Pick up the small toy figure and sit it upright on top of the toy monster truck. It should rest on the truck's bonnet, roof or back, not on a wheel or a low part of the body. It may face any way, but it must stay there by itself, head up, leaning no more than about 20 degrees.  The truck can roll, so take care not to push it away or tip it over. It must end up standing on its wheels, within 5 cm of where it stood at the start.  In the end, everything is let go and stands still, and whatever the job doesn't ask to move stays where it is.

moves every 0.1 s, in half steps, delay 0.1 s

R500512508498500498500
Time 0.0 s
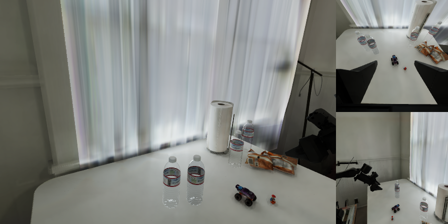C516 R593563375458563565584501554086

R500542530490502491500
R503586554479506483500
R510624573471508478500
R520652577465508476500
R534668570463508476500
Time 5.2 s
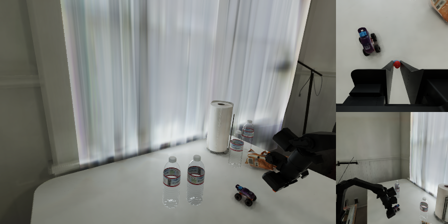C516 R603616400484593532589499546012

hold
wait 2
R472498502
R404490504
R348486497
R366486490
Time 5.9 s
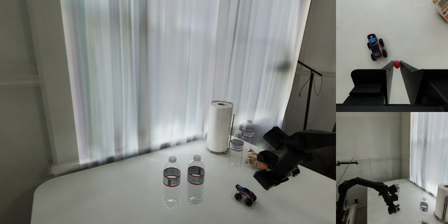C516 R591615401484593532589499546012

R436494492
R490500499
R504500502
hold
hold
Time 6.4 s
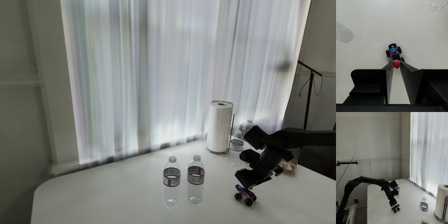C516 R578614400484593532589499546012

hold
R498502506
R497502510500500502500
R495502510
R496502508
R496502508
R496506506
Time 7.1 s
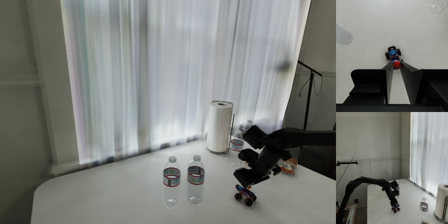C516 R578615402484593533589499546012

R498508504
R498508504
R498506506
R496508506
R498506504
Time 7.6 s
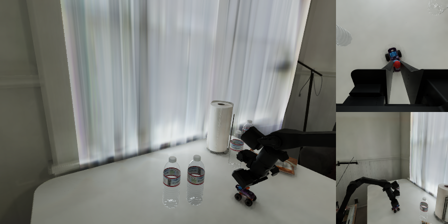C516 R577617403484593532589499546012

R498506502
R500508502
R500508502
R498506500
hold
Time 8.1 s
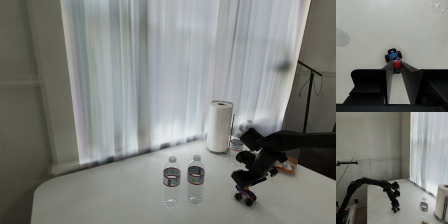C516 R577618404484593533589499546012

hold
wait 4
R500500500500500502524
R500502500500500500524
R498500498500500500514
R500498500
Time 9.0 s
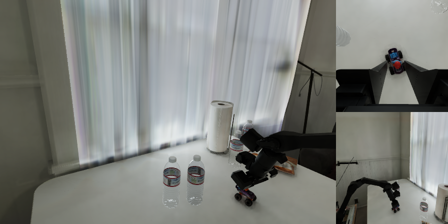C516 R576619404483593532589500546037

hold
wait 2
R502492500
R502482500
R500474500500500500508
R498470498500500500508
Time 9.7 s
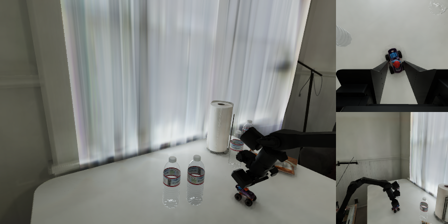C516 R577617404484593532589500546038

R498474498
R500474498
R502472498
R502468498
R500472498
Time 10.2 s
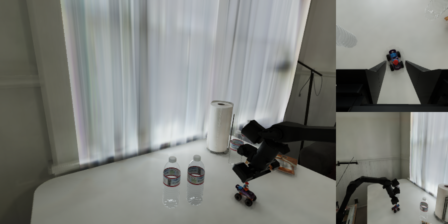C516 R577610403484593532589500546044

R502472496500500500508
R502472496500500500508
R502470496
R502468494
R500480496
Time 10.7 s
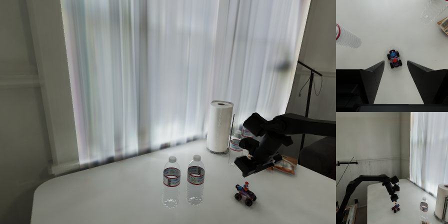C516 R577603403484593532589500546052

R498494500
R500500500
hold
hold
hold
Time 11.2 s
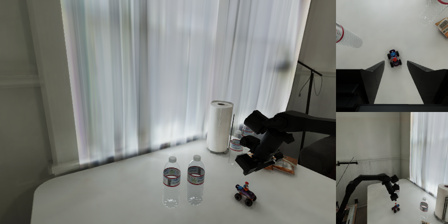C516 R577601402484593532589500546052

hold
hold
hold
hold
hold
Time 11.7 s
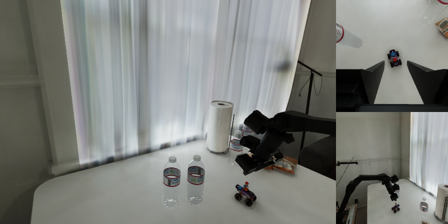C516 R577601402484593532589500546052

hold
hold
hold
hold
hold
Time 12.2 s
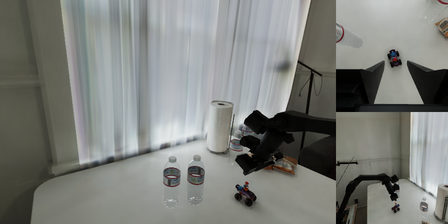C516 R577601402484593532589500546052

done
